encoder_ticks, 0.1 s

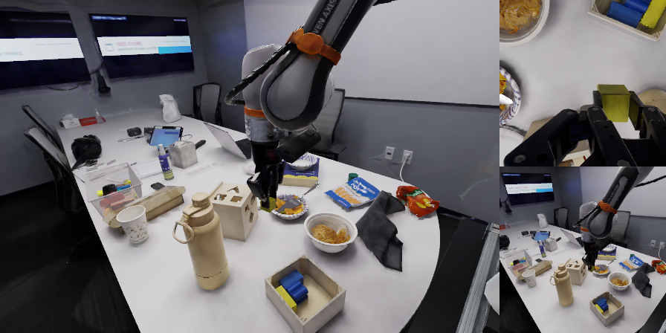R joints -10 10 25 -141 -9 151 9, 466 135 215, 0 1 -100, -22 98 1, 29. Camera 108 470 543, 71 -56 -42, -65 -76 -9
1934,2165,2332,448,1945,3766,2153,29

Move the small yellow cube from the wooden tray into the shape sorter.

1917,2310,2321,663,1872,3674,2041,0
